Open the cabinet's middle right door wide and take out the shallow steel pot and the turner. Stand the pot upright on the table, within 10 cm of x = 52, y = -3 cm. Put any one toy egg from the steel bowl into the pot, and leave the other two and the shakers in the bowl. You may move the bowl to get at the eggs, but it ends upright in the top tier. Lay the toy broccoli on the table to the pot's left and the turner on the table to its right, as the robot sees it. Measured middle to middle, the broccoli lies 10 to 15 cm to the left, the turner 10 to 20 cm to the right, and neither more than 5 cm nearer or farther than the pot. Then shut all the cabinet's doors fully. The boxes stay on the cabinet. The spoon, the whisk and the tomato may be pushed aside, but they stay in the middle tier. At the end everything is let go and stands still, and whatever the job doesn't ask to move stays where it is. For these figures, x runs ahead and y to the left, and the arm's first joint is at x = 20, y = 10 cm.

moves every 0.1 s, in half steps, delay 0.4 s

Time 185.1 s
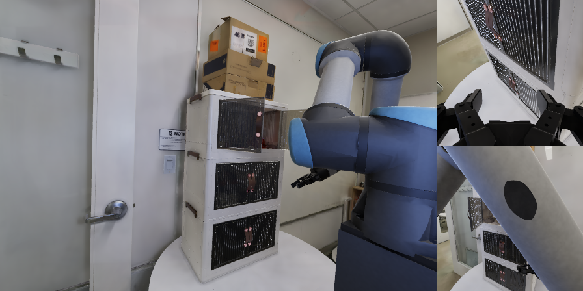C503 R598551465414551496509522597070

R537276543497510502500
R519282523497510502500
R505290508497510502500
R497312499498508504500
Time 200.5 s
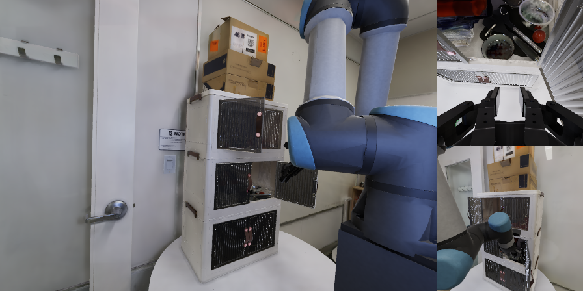C503 R576551457465581546583505555026

R460550534522506509500
R473534521515504505500
R481522512509502504500
R489514505
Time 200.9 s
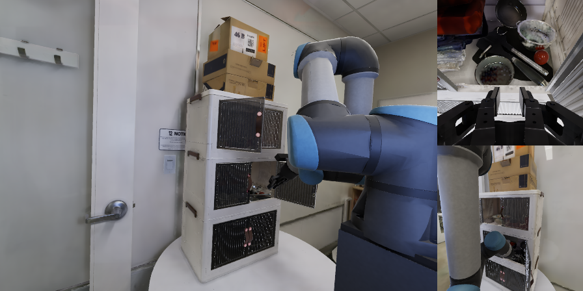C503 R567561466463569561586501551026

R492510503
R496508500
R496506500
R497506499
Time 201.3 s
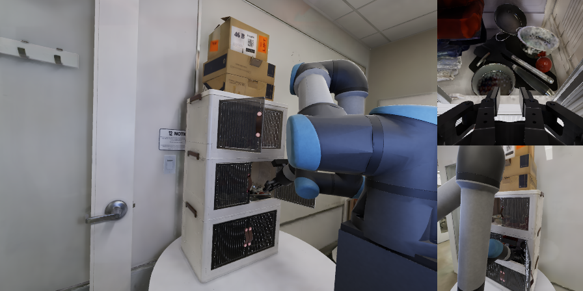C503 R564565469462565566587500550026

R497504499
hold
hold
hold
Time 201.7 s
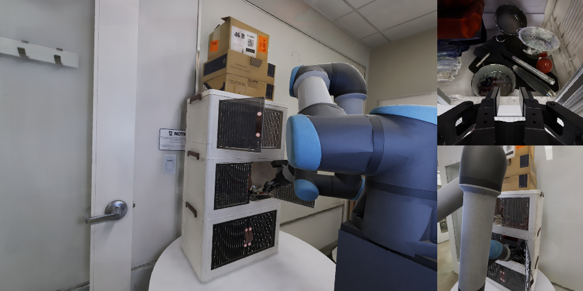C503 R564565469462564567587500550026

hold
R497510511495506496494
R495522522491512494494
R490544540484522486494
R485560555478530481490
R482562561473534479500
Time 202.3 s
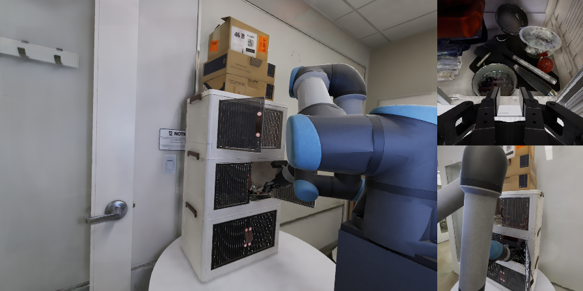C503 R564566469462564567587500550026

R480560562470536479500
R480548555468532480500
R481536549468528480500
R484530538470520483500
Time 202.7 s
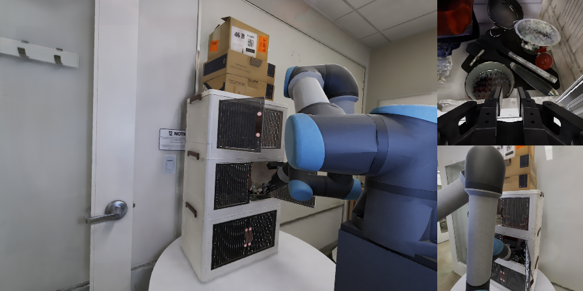C503 R562571474472571565591498542020

R489526531474514485500
R492526521478510491500
R495526515480506491500
R497518511487504494500
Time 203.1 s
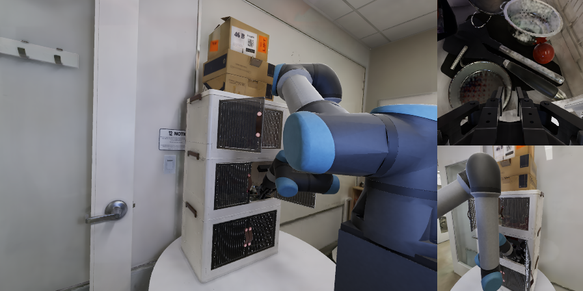C503 R560578480486581557595495530016

R500510507492502495500
R502502506
R500498504
R502498503
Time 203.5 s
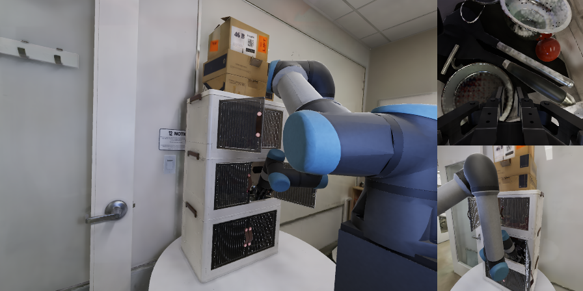C503 R559582482491587549596494527016

R501498502
R501496502
hold
hold
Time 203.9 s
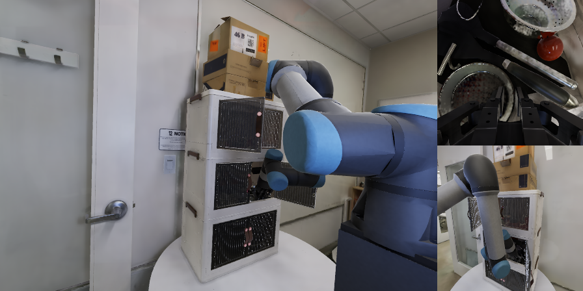C503 R559583482493588548596494527016

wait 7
R500502500500500500484
R500502500500500500484
R500502500500500500484
hold
R500502500498500501492
